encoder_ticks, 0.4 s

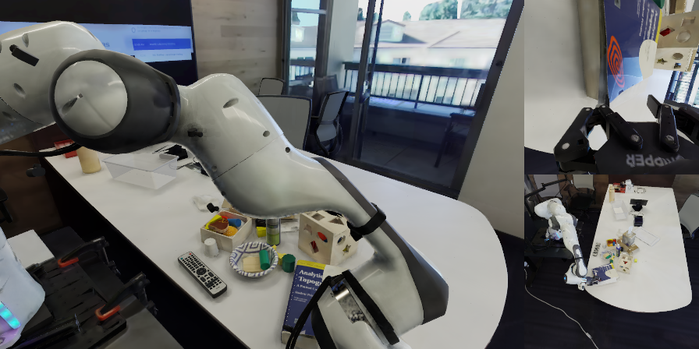R joints -44 70 -21 -77 89 115 -50, 489 -509 75, 70 31 -64, 59 26 77, 66. Camera 32 -597 640, 70 58 -43, 63 -77 -1
1545,2848,1814,1167,3056,3362,1474,66

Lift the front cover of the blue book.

1642,2670,1781,945,3042,3409,1325,67
